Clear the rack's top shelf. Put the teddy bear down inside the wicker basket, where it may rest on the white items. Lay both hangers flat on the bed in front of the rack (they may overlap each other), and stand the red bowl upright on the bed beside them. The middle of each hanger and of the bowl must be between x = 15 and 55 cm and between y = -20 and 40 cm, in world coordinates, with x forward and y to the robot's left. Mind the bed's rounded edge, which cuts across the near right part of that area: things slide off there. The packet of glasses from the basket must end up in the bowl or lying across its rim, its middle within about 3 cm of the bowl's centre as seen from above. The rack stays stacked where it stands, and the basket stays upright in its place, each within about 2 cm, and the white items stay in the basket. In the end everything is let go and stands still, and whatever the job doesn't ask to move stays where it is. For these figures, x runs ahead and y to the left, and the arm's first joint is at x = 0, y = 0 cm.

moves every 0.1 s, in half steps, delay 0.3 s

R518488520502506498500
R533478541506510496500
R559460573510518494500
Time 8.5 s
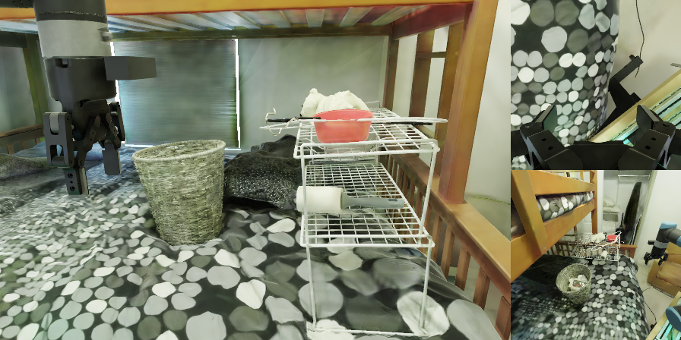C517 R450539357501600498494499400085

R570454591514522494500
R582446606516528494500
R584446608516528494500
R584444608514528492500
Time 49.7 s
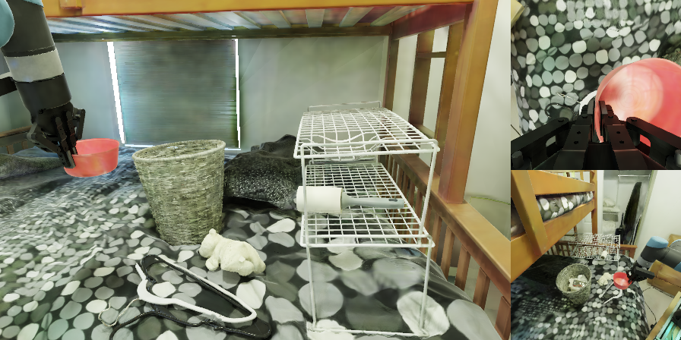C517 R413547408504597523525477594005

R466642519
R472636515
R478630514
R486620510
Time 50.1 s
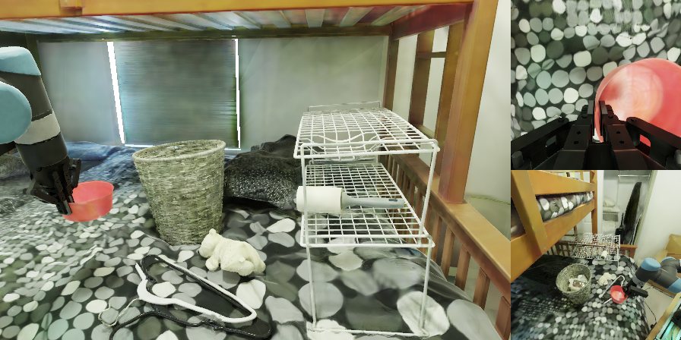C517 R405573412504597523525477594005

R490616506
R496596502
R498578502
R500552502
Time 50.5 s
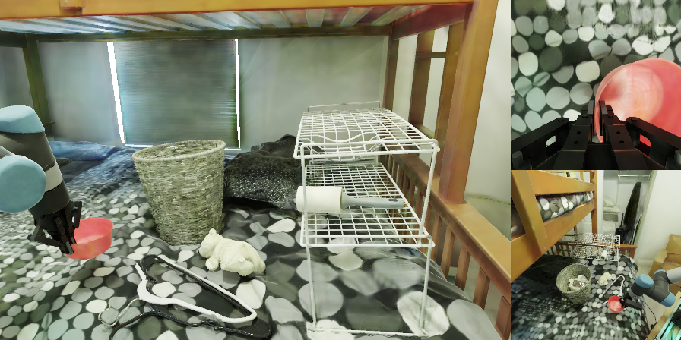C517 R402597414504597523525477594005

R500540502
R500520500500500500529
R500508500500500500529
R502500502500500500528
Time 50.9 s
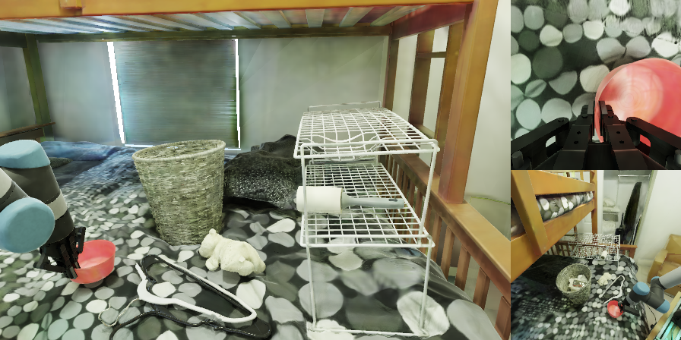C517 R401610414504597523525477594005

R502498502500498500516
hold
hold
hold
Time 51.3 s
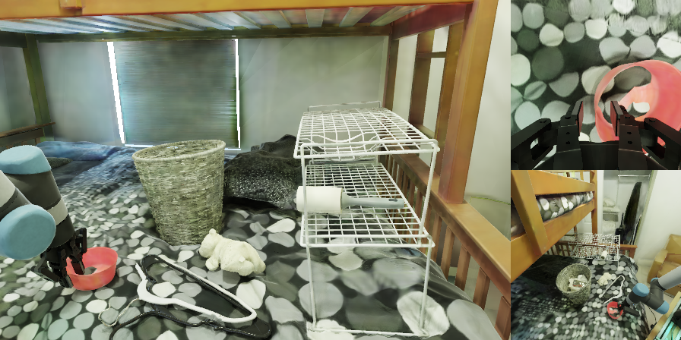C517 R401612414504597522525477594032

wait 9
R498478494
R498454490
R498410482502502500500
R498384478
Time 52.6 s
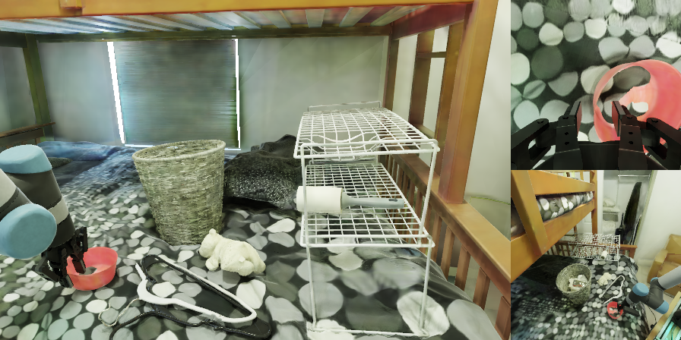C517 R401612414504597523524477594034

R506362498502516504505
R516360520502530508505
R533372563502550512513
R542388585504560514509
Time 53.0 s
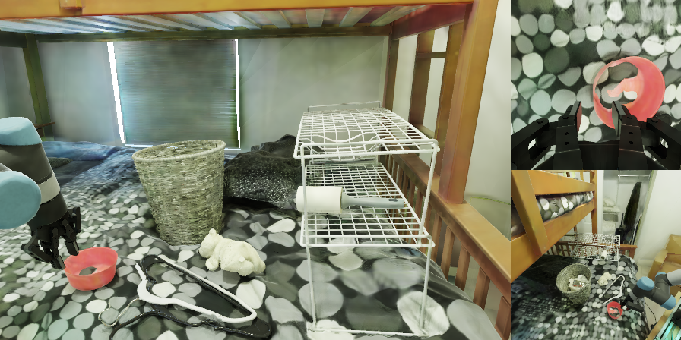C517 R401596411504597523526477594034

R548402605504568514517
R548406605504568516509
R548410609502568516517
R550412611502568516509
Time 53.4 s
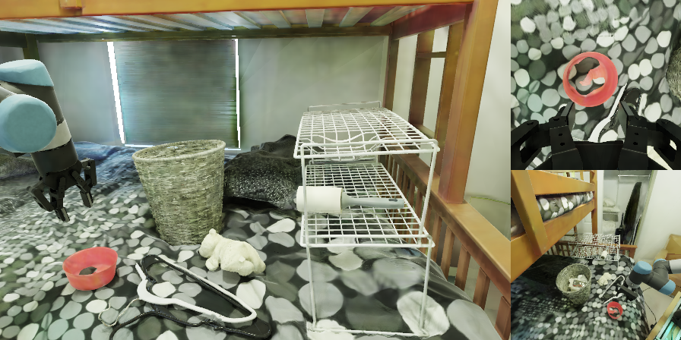C517 R407573422504597524555478581048

R552422615502566516515
R554430617504566516507
R559446623504562516510
R561454627502560514500
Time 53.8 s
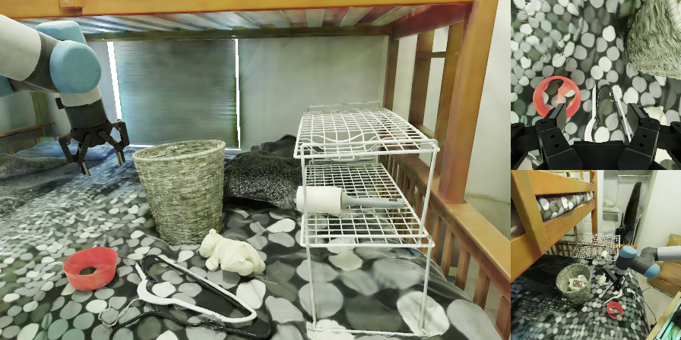C517 R416555442505597524585484549066

R567474631502554512505
R567486631502550512500
R569508631502546512500
R569518631500544512500
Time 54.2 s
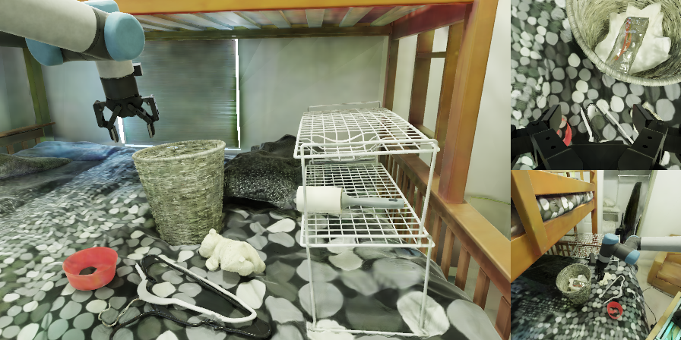C517 R428544464505597524599492512076

R560556609494536510500
R550588589488530508500
R527620547484518508500
R512630520482510506500
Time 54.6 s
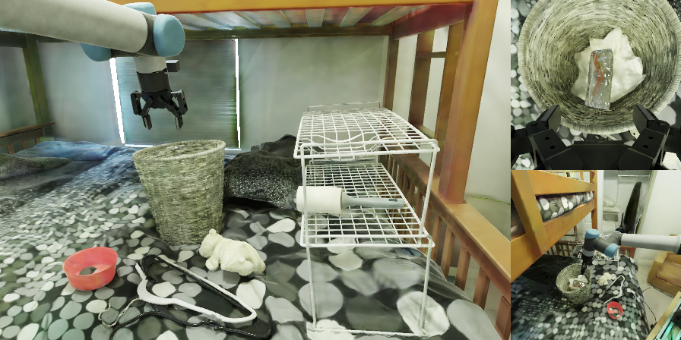C517 R441544487505597524599499483078

R496614498484502504500
R496592496486500502500
R494554498492500502500
R494530498
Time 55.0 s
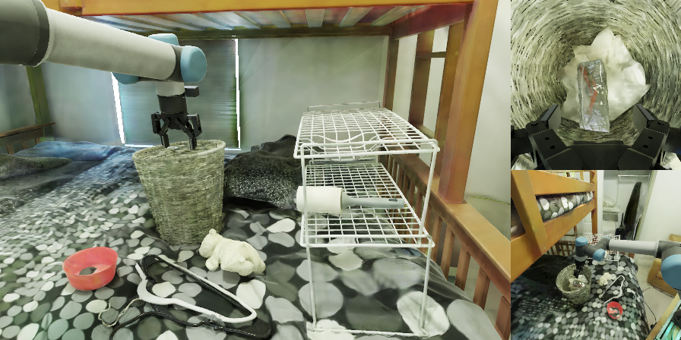C517 R446562496504599515596501472078

R494514500
R494512500
R496510500
R496510500
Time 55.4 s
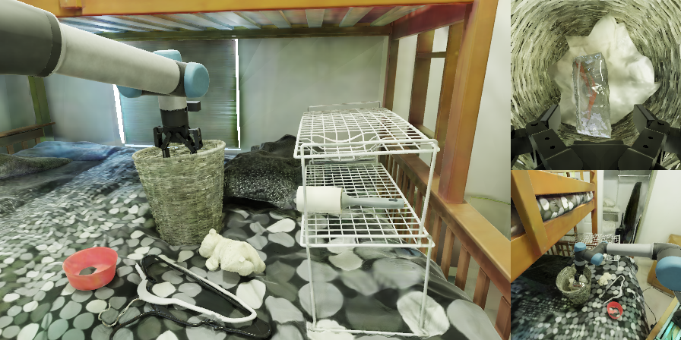C517 R446570495503599511596500472078

R496508500
R498506500
hold
hold
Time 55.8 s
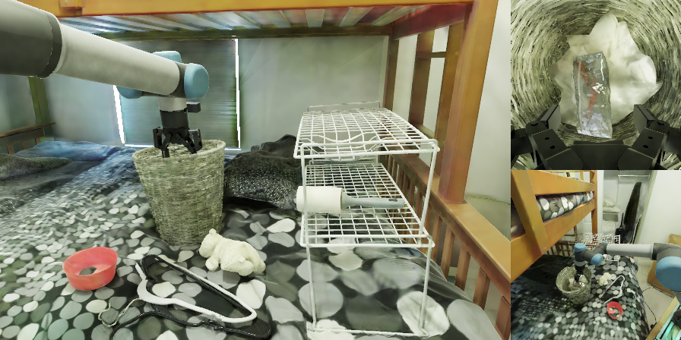C517 R446571495503599510596500472078

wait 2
R492518494500496500500
R484534488500494500500
R486558492
R494566500
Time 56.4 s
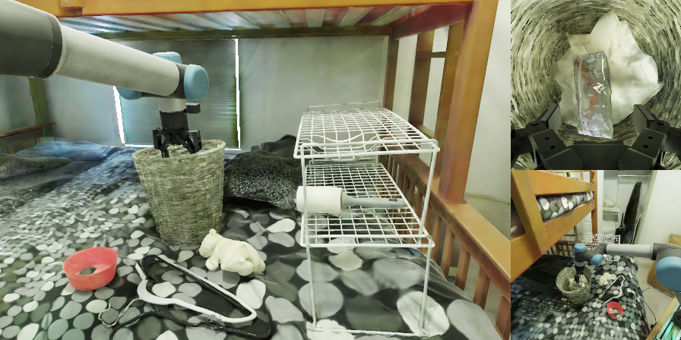C517 R446572495503599510596500472078

R500566508
R500560506
R500542506
R498534504
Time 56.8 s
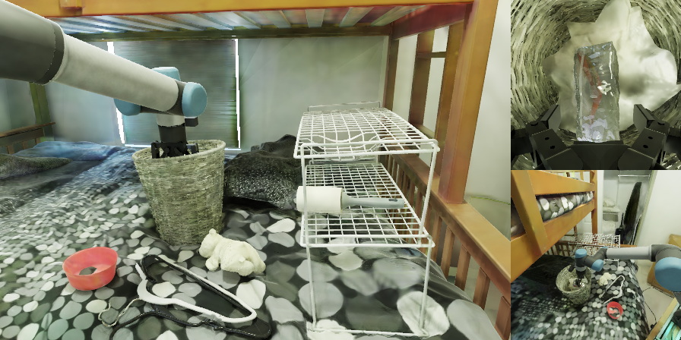C517 R444583494503599510597500474078

R498526504
R498526502
R500516502500500500460
R498508500500500500460
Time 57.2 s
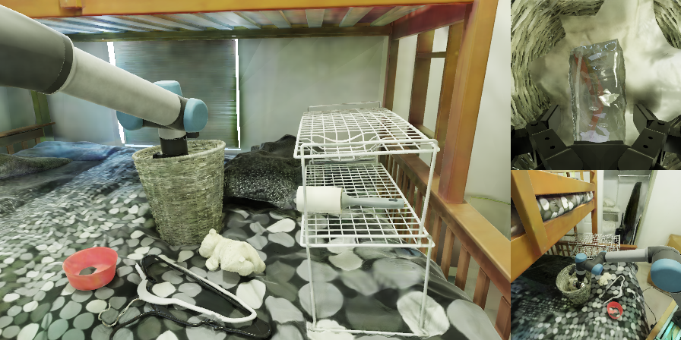C517 R444590495503599510597500474078

R498504500500500500460
R498504500500500502460
R498500500500500502460
R500500500500500500463
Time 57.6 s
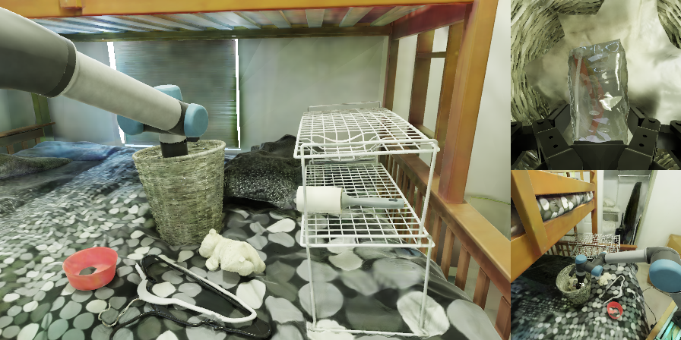C517 R444593495503599510597500474054

R502498500500500500478
R502498500500500500491
R500498500500500500493
R502498500500500500493
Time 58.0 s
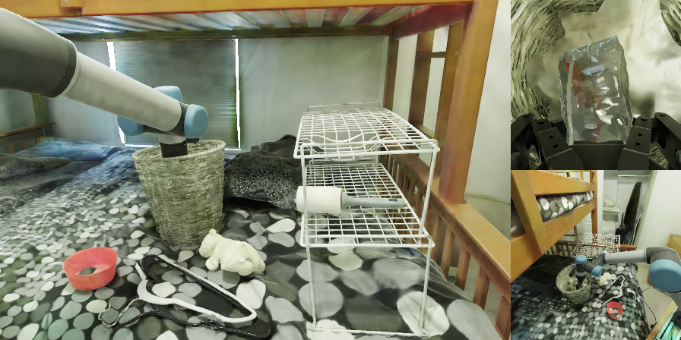C517 R444593495502599510597500474008

R500498500500500500493
hold
hold
hold
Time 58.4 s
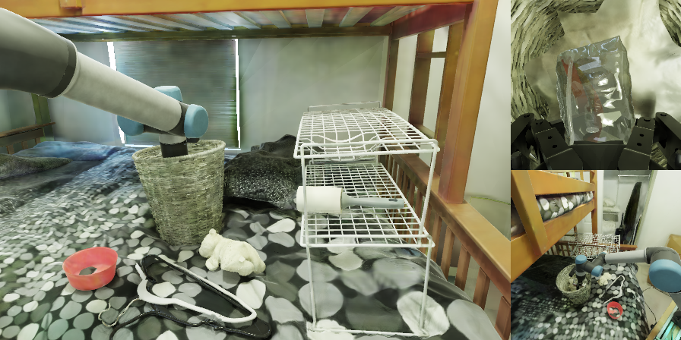C517 R444593495502599510597500475006

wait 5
R500478508
R502458516
R502414518506500498493
R500384512510500498493
R498356508514500496493
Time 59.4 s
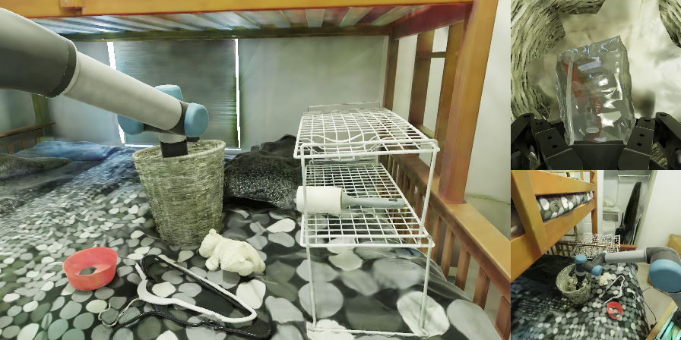C517 R444592496502599510597501474006

R500346506516500496493
R494346492514500496493
R486348478512500498493
R463394433
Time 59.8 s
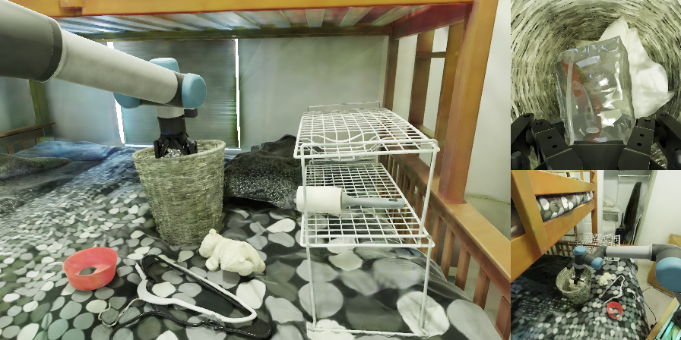C517 R444572498503599515597501475006

R446434397500500500493
R431478369492500502493
R429486369490500502493
R427498366490500502493
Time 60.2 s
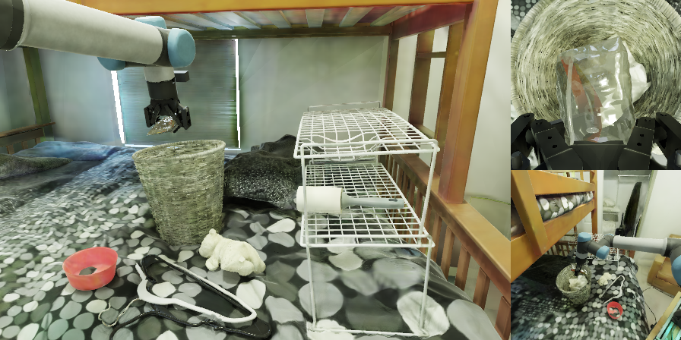C517 R440549491504598521597501475006

R427500364492500502494
R427510366490500502494
R427518368490500502494
R429542375490500502494
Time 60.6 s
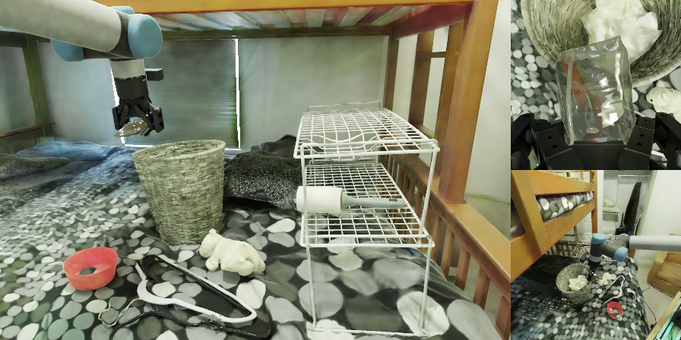C517 R427547467503599515597501475006

R432560379490500502494
R446594405490500502494
R458616425490500502494
R473636453492500502494
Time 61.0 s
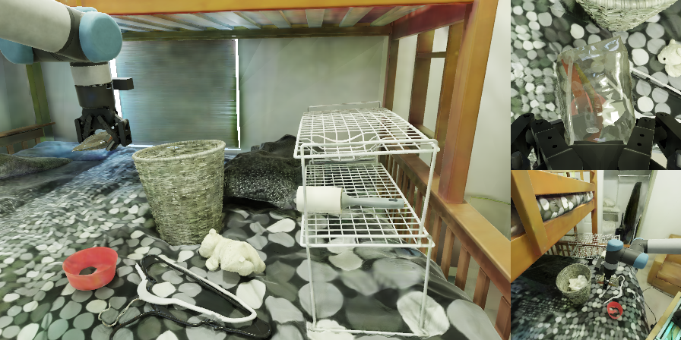C517 R414552443502600509597500475006

R481642468494500502494
R490640482494500502494
R490634484
R494624490
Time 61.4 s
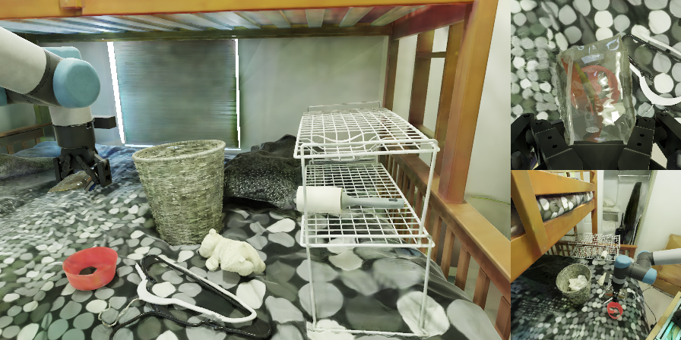C517 R407573430501600503597500474006

R494620494
R498598498
R498582498
R498556498
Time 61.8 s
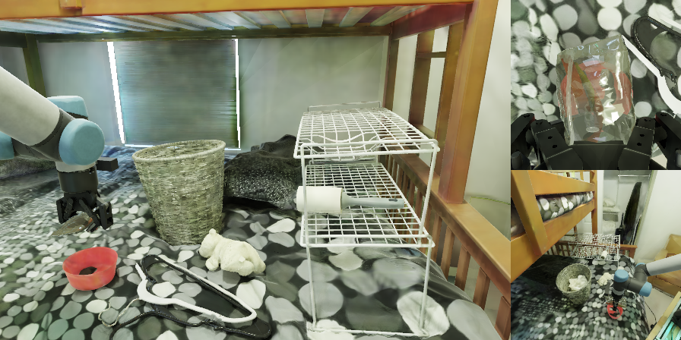C517 R406597428500600501597500474006

R498546496
R498524496498500500540
R498514498498500500540
R498504498498500500540
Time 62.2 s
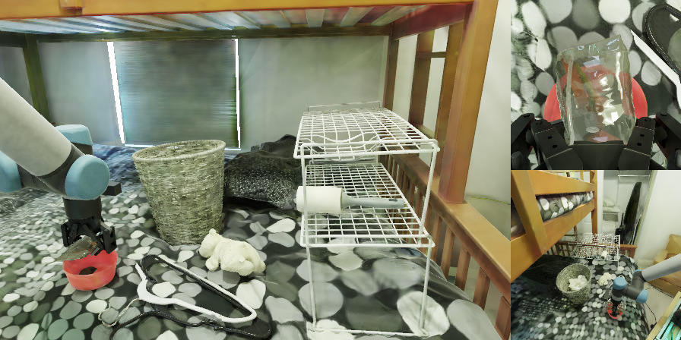C517 R406610428500600501597500474006

R500504500498500500540
R500502500500500500533
R500502500500500500521
R498502500500500502508
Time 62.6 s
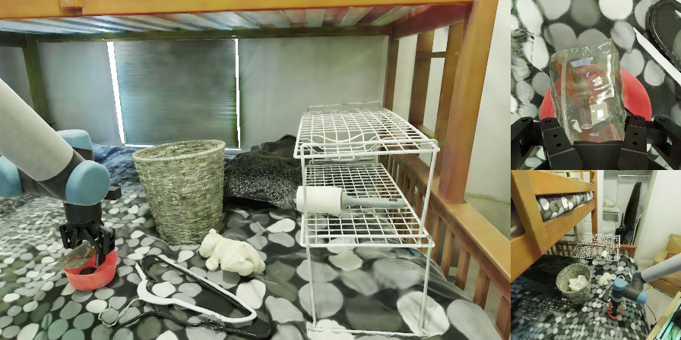C517 R405612428500600501597500474039

hold
hold
hold
hold
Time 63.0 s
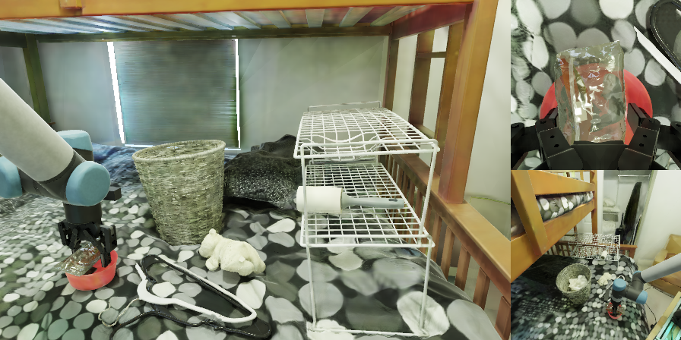C517 R405612428500600500597500474066

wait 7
R500478500500500500509
R500458500500500500509
R504416502500502498515
R508392504502506498508
R542400515502534498509
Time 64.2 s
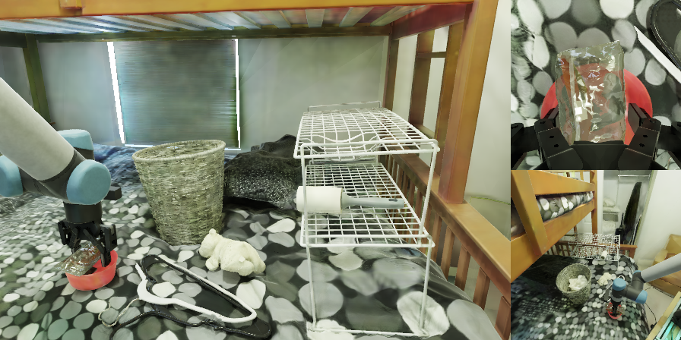C517 R405611427500600500597500474071

R569430525504560500500
R593468532504578500500
R593484532504578500500
R593494530504578500500
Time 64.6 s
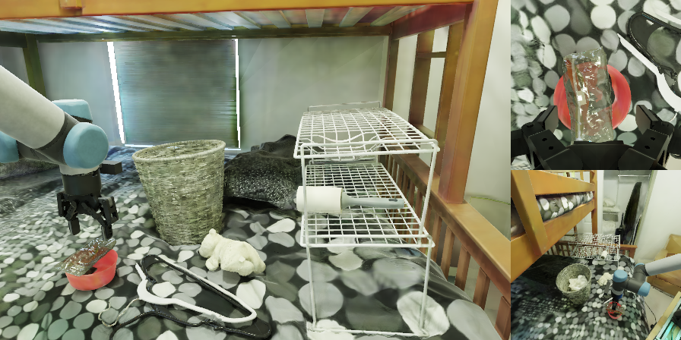C517 R409595429500600500593500463084

R593494532504578502500
R593496532504578502500
R593496532504580502500
R593496530504580500500
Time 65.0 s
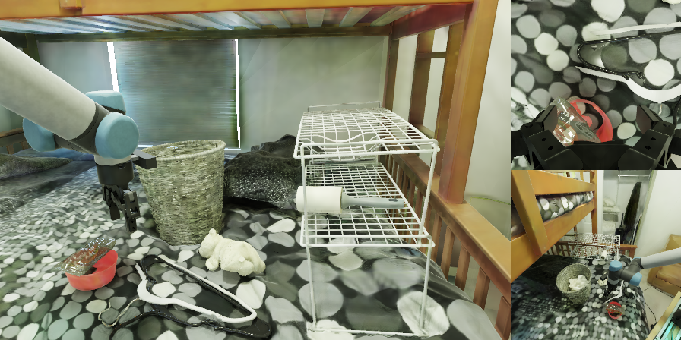C517 R426592434500600502564502424084

R593496530504580500500
R593496530502578500500
R593496532502578502500
R593496530504578500500
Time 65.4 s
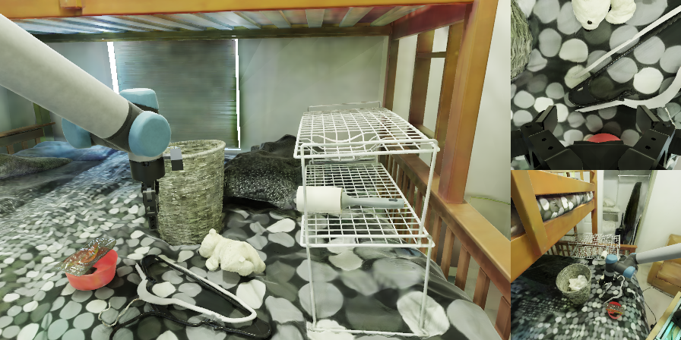C517 R443591440501600505520504402084

R593498530504578500500
R589506530504576500500
R587514530502574502500
R566528521502554500500
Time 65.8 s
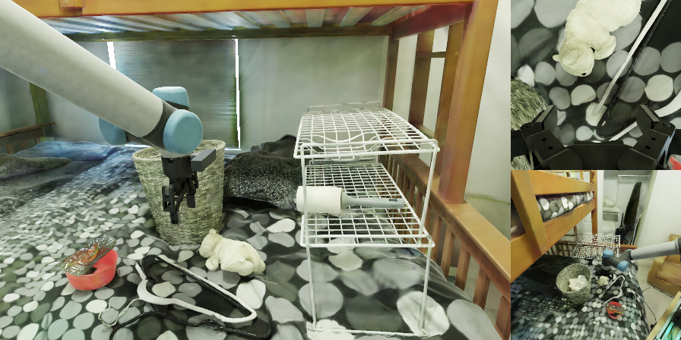C517 R460591445503600505471506405084

R544538515500534500500
R518528506500512500500
R508512504
hold
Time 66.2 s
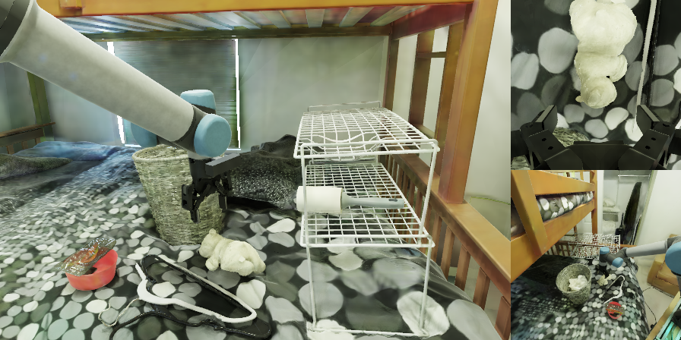C517 R474594450505600505435507424084

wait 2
R496512496502496498500
R492528490502490498500
R492552492500490500500
R498564498
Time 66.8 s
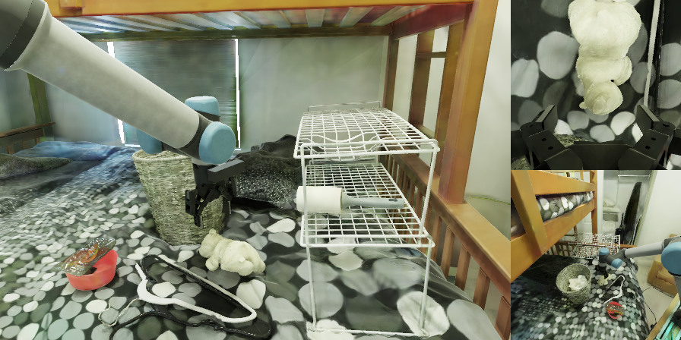C517 R475597450505600505433507427084

R502570502
R502568502
R500556502
R498546500
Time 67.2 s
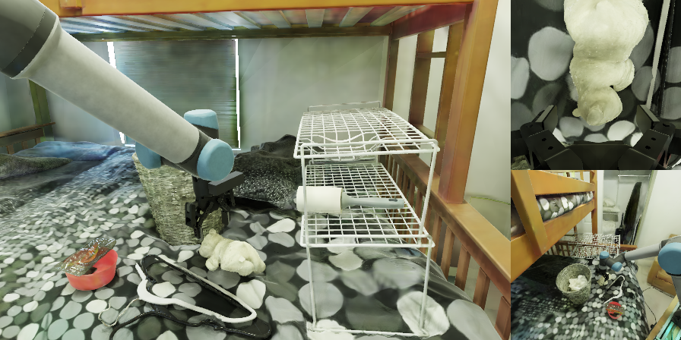C517 R475606450505600505436507424084

R498524498500500500460
R496512498500500500460
R496504498500500500460
R496504498500500500460
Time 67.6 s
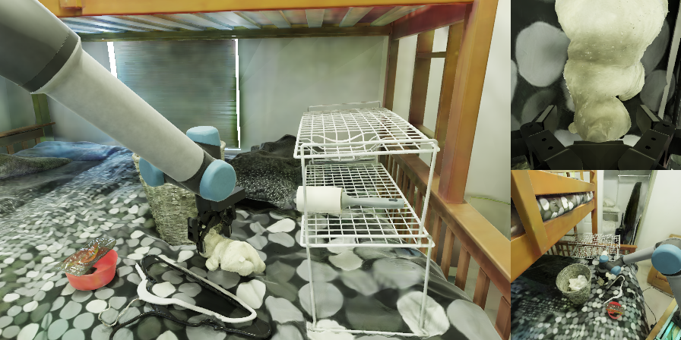C517 R475614450505600506436508424083

R496504498500498500460
R498502498500498500460
R498502498500500500460
hold
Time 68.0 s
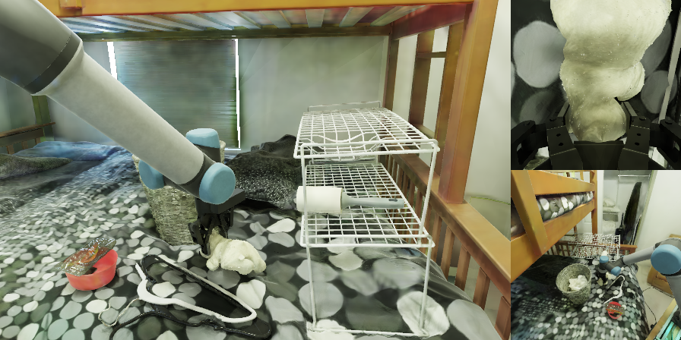C517 R475615450505600506436508424052

hold
hold
hold
hold
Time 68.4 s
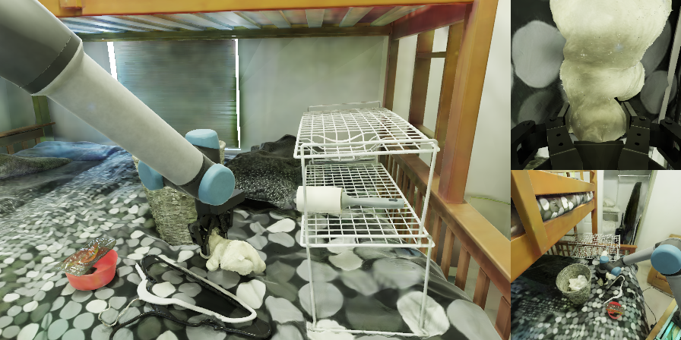C517 R475616450505600506436508424052

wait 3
R502478496
R504456492
R506412492504490498490
R508382494508480494490
R508352496510472492490
R508346496510472492490
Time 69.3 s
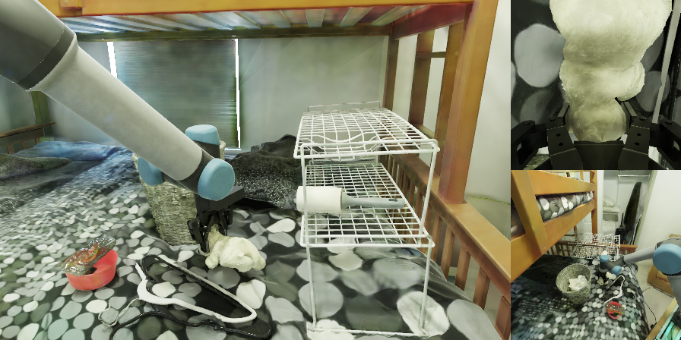C517 R475611449505600506436507423052

R508340498512472492490
R510338498512472492490
R508336498512470490490
R508336498512470490490
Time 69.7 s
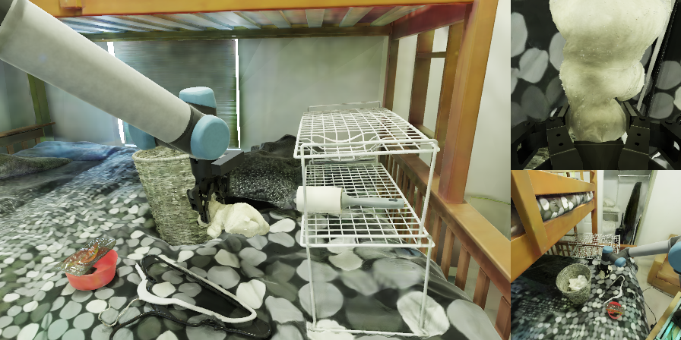C517 R476588448507599512450513415052

R492342518514470490490
R479348536514468490490
R451384573514468490490
R430414595512470490490
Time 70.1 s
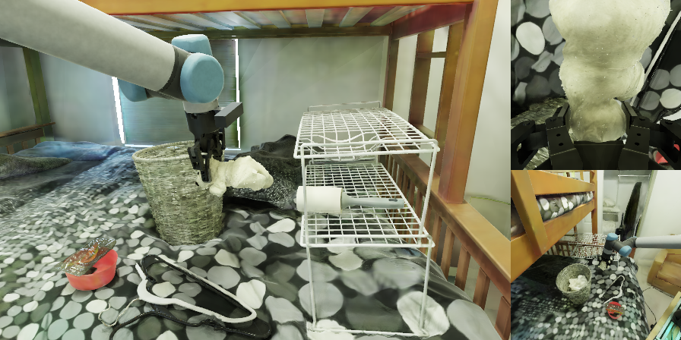C517 R476560447508598520467522408052

R412456616510476492490
R410478620510478494490
R407496624508480494490
R407496624508480494490
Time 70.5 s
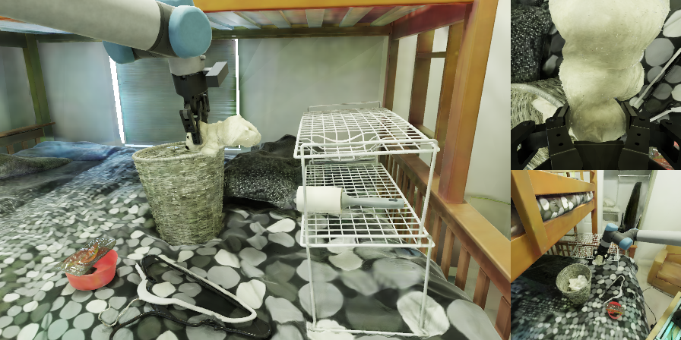C517 R467542460509595529486530406052

R407498626508482494490
R407498624508482496490
R414518614504482496490
R422538604500484498490
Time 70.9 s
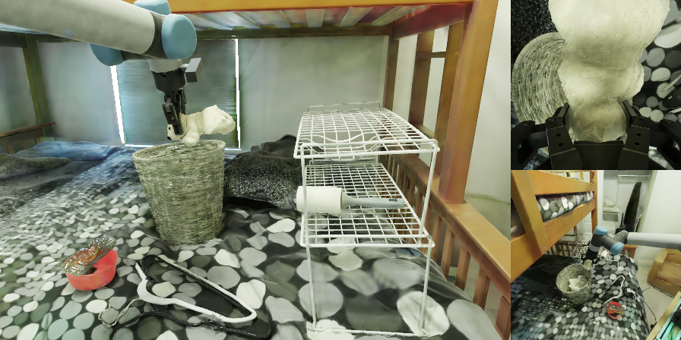C517 R450541482508594534499534406052

R447572571492488500490
R467592545486494502490
R486606516480498502490
R494604510480500504490
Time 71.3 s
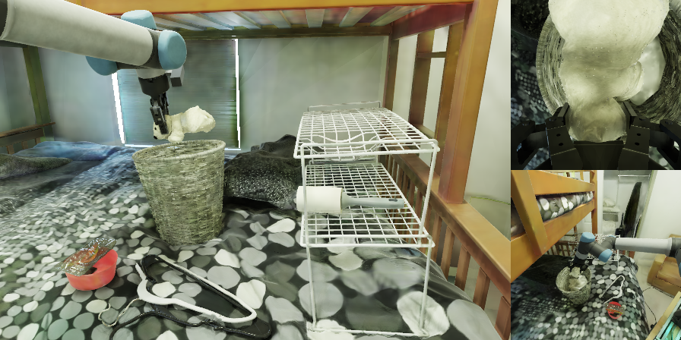C517 R435546501505593536510535407052

R498604502480500504490
R500604502482500504490
R498586502486498502490
R498568502490500502490
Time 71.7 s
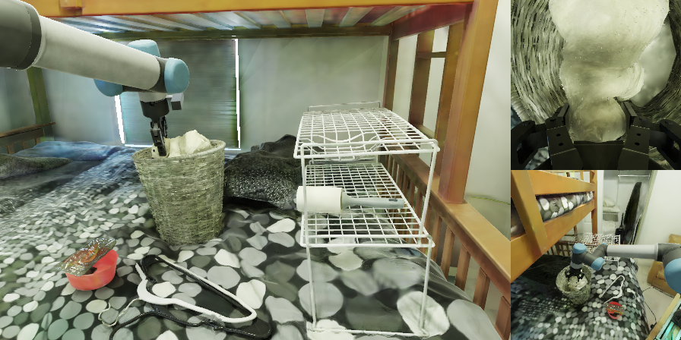C517 R432565505503597524510524404052

R498544504
R500536504
R500518504500498500527
R498510502500498500527
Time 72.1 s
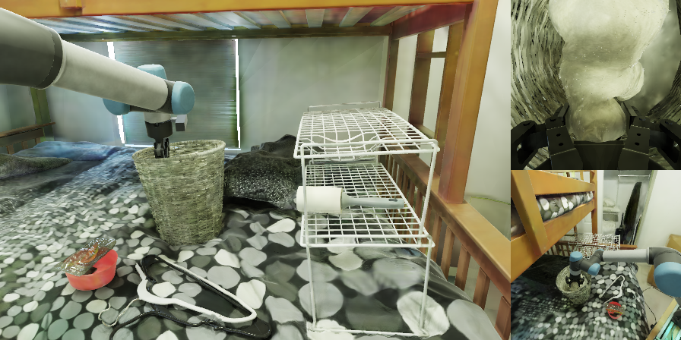C517 R432580504501599516510516402052

R498502502500500500527
R500502502500500500519
R500500502500500500507
hold
